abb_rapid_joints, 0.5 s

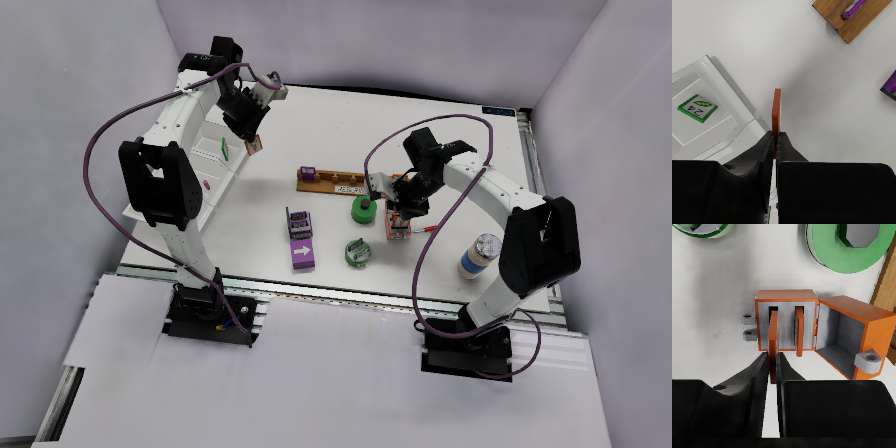R joints 28 94 70 -58 -21 -70, 264 -134 102, -5 37 -93, 99 16 1, 5. L joints -2 105 102 -67 16 42, 396 267 189, 31 -28 -91, -73 -68 -4, 5. Camera -198 5 891, 47 3 -88, 11 -99 2
T_ROB_R: MoveAbsJ [27.9,93.7,70.3,-57.5,-20.9,-69.7], vmax, fine, tool0;
T_ROB_R: g_MoveTo 5.4;
T_ROB_L: MoveAbsJ [-2.2,104.9,102.1,-67.0,15.5,42.3], vmax, fine, tool0;
T_ROB_L: g_MoveTo 5.2;

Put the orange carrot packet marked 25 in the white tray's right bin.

T_ROB_R: MoveAbsJ [28.1,94.5,69.3,-56.2,-20.8,-69.4], vmax, fine, tool0;
T_ROB_R: g_MoveTo 0.0;
T_ROB_L: MoveAbsJ [17.9,114.2,107.3,-53.3,18.8,31.2], vmax, fine, tool0;
T_ROB_L: g_MoveTo 0.0;
